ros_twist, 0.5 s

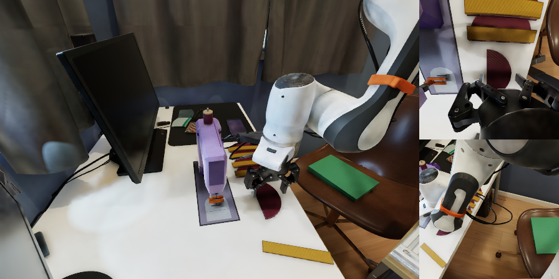R 343 365 12, 0 0 -100, -35 -94 0, 89. Camera 98 691 460, 74 -39 -55, -48 -88 -2

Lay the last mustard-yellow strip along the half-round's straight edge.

twist: {linear: {x: -0.040, y: 0.018, z: 0.073}, angular: {x: 0.01, y: 0.00, z: -0.40}}
gripper: {position: 0.089}
